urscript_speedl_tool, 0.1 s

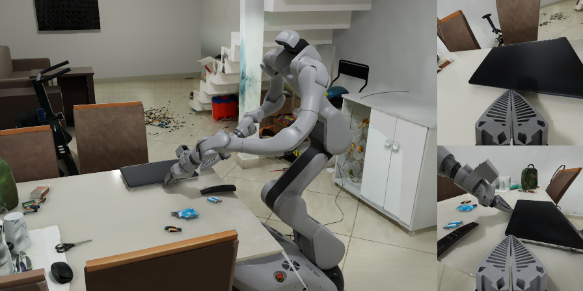R -80 799 1860, -70 50 -50, -58 0 81, 0. L -243 821 1741, -58 69 44, 76 26 59, 0. Camera 843, 0 34 94, 100 0 0

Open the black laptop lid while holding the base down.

speedl(in_tool([0.000, 0.000, 0.000, 0.00, 0.00, 0.00]), a=5) # right
rq_move(255) # right
speedl(in_tool([0.016, -0.006, -0.016, 0.00, 0.00, 0.00]), a=5) # left
rq_move(255) # left
